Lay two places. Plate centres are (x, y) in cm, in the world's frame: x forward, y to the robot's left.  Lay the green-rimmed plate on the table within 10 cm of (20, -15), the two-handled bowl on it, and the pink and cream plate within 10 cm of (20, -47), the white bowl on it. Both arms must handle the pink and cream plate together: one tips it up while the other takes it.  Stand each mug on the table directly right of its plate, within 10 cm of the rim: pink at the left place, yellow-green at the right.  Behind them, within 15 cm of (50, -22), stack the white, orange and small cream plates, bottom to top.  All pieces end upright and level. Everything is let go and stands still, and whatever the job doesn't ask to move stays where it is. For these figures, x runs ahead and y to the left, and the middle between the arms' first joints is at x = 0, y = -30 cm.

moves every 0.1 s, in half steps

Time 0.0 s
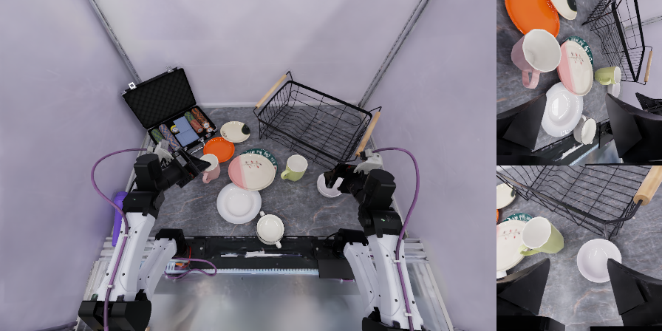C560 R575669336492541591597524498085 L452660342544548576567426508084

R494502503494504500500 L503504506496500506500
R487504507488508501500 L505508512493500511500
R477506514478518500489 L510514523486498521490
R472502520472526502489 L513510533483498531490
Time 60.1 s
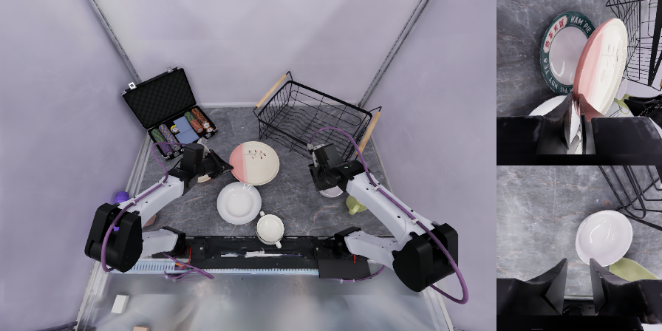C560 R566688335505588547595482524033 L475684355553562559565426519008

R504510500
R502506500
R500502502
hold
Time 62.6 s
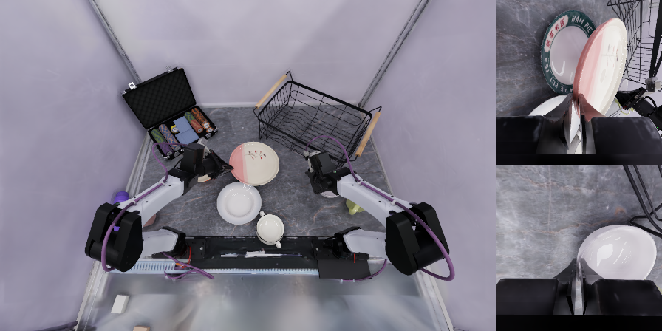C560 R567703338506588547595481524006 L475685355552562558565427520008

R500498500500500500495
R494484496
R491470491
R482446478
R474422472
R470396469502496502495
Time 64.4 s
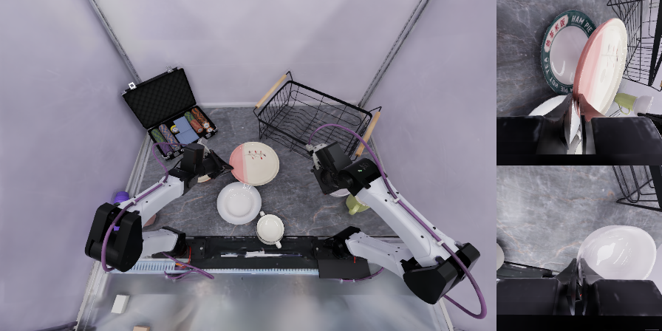C560 R563672326499588547592482535006 L475685355552562558565427520008

R496490502
hold
hold
hold
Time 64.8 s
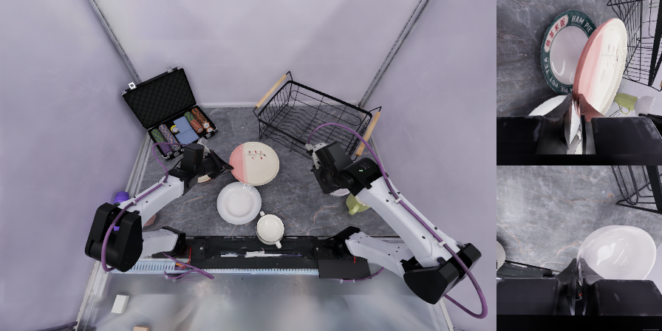C560 R562671326499588547591482536006 L475685355552562558565427520008

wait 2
L520504496500508500493
L539508489500516500493
L566512481498524500493
L584508481502530498493
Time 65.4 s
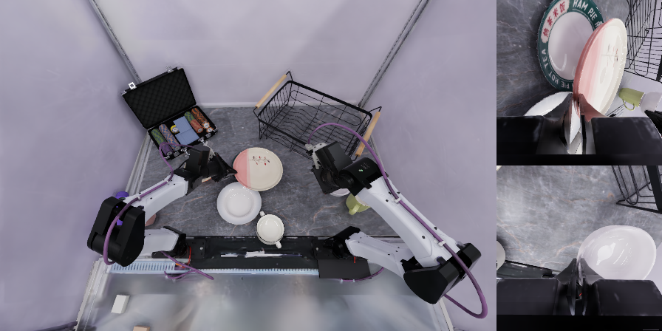C560 R562671326499588547591482536006 L480690351555566551568429519008

L585494489506530497493
L593482498511532493493
L598470506513534489493
L604464509517534487493
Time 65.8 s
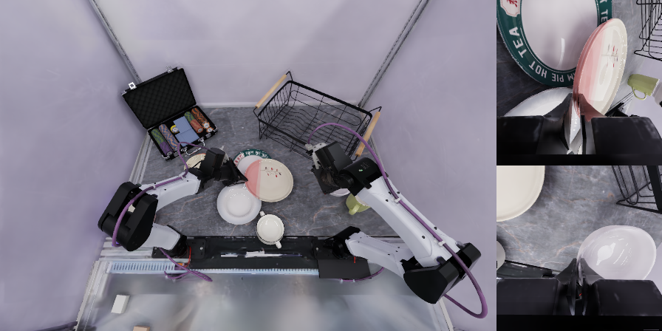C560 R562671326499588547591482536006 L492695346560570539572431512008

L608466503515538487493
L609470497513540487493
L605474495511540489493
L605476493511540489493
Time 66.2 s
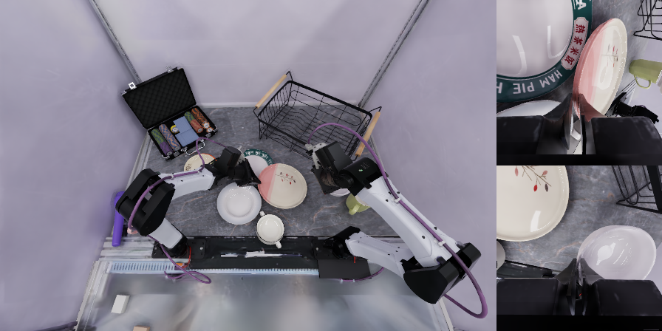C560 R562671326499588547591482536006 L506697344567569529572430500008

L605476489511540489493
L603476486509540489493
L604478484507540489493
L604480482505542488493
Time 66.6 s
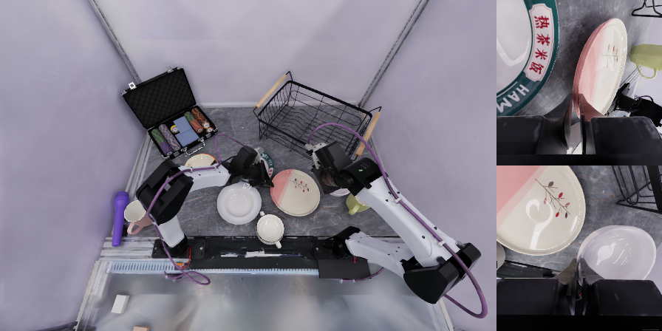C560 R562671326499588547591482536006 L520699341571568517570430488008

L596482480505540490493
L584498477503538492493
L572512474500534494493
L546528480498526496493
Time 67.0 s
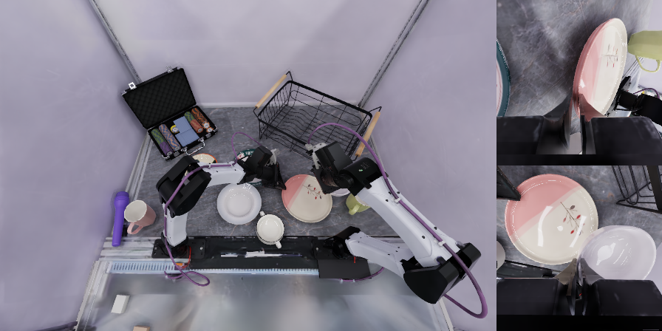C560 R562671326499588547591482536006 L532702338574567507566429478008

L527536488498518496493
L514526495500512494493
L512516501505510492494
L506516500504508496494
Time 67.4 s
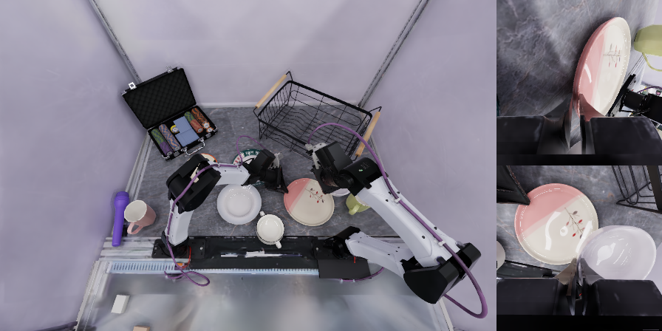C560 R562671326499588547591482536006 L535707338576565504564427476007

L500514500504506500494
L492518499502504504494
L486524499501502508494
L484526499501502510494
